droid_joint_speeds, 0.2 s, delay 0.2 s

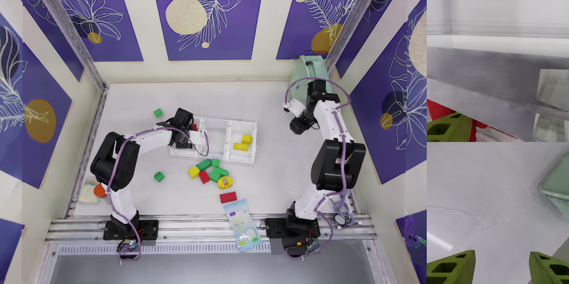R joints -9 99 84 -57 0 -50, 382 -372 135, 29 -5 -96, 63 -75 23, 41. L joints -29 106 65 -20 -1 70, 386 95 41, 44 -21 -87, -88 8 -46, 42. Camera -164 -11 946, 50 0 -86, -1 -100 -1

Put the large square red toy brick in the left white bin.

[0.00, 0.00, 0.00, 0.00, 0.00, 0.00, 0.57, 0.01, -0.52, 0.31, -1.09, 0.02, -0.17, 0.56]
